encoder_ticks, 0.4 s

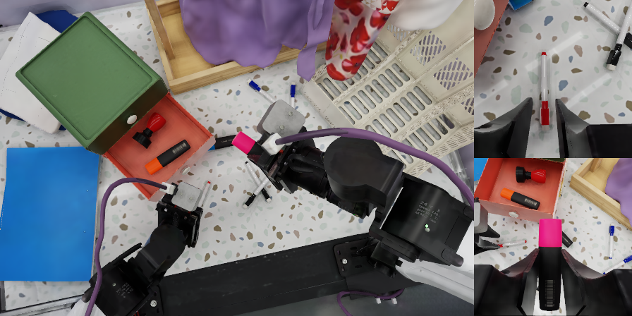R joints 45 61 58 -22 0 -1, 245 -55 259, 63 65 -43, 71 -70 0, 26. L joints -56 60 22 -2 -14 -18, 184 89 59, 62 -47 -63, -55 -83 8, 28. Camera 147 -4 758, 18 -3 -98, -21 -98 0
2562,2745,2713,1796,2047,2042,26,1415,2732,2296,2023,1883,1848,28

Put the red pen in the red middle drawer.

2562,2745,2713,1796,2047,2042,0,1417,2848,2346,2010,1884,1850,27
